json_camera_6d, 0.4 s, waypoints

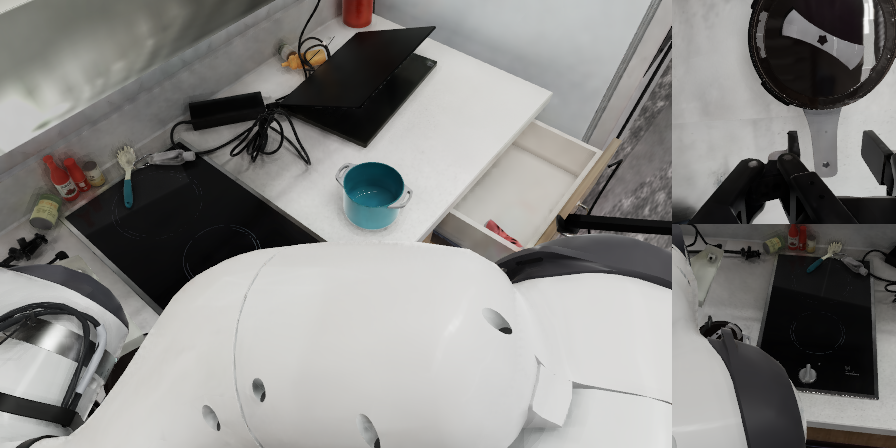R -317 229 636, -2 56 83, 71 59 -39, 50. Camera 767, 0 -60 -80
{"arm": {"position": [-0.317, 0.229, 0.636], "rotation": [0.707, -0.579, 0.406, 0.707, 0.592, -0.387], "gripper": 0.050}}

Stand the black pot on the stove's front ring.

{"arm": {"position": [-0.331, 0.243, 0.629], "rotation": [0.632, -0.618, 0.468, 0.775, 0.502, -0.383], "gripper": 0.050}}
